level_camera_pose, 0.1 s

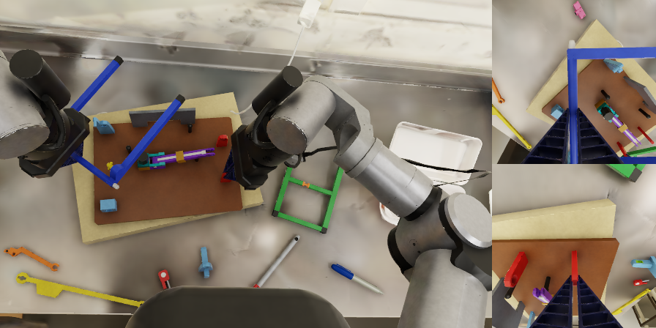R 72 788 248, -26 96 -4, 14 0 -99, 8. L -211 716 247, 1 99 14, 57 -12 81, 12. Camera 878, 13 94 32, 99 -14 0
R518697312474596496514500401008 L447679312501599514557488581012

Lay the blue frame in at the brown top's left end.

R518697312474596496514500401000 L450678312500599517570488571000
